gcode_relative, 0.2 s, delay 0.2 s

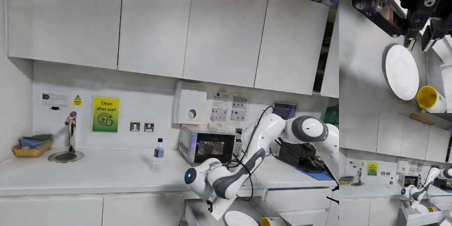R 401 270 -37, 0 -77 -64, -8 -64 77, 18. Camera -115 962 509, 86 -50 -11, -49 -87 11

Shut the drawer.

G91 G1 X-37.2 Y20.5 Z-8.3 A0.6 B1.6 C7.7 S1.6
